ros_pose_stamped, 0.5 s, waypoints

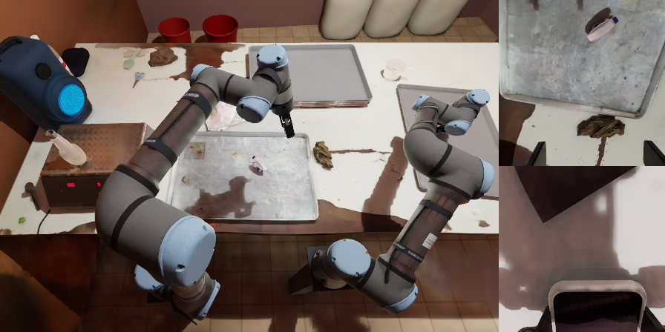R 633 -961 10, 25 -6 -97, 24 97 0, 77. L 428 -151 344, 3 -25 -97, 99 11 0, 87. Camera -132 17 1069, 49 -3 -87, -6 -100 0
right_pose: {position: {x: 0.6328, y: -0.9609, z: 0.0102}, orientation: {x: 0.122, y: 0.984, z: -0.015, w: 0.130}}
right_gripper: {position: 0.0775}
left_pose: {position: {x: 0.4278, y: -0.1510, z: 0.3439}, orientation: {x: 0.661, y: 0.739, z: -0.084, w: 0.098}}
left_gripper: {position: 0.0871}

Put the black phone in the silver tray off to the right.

right_pose: {position: {x: 0.6328, y: -0.9609, z: 0.0122}, orientation: {x: 0.122, y: 0.984, z: -0.015, w: 0.129}}
right_gripper: {position: 0.0876}
left_pose: {position: {x: 0.4283, y: -0.1512, z: 0.3433}, orientation: {x: 0.661, y: 0.739, z: -0.085, w: 0.097}}
left_gripper: {position: 0.0876}
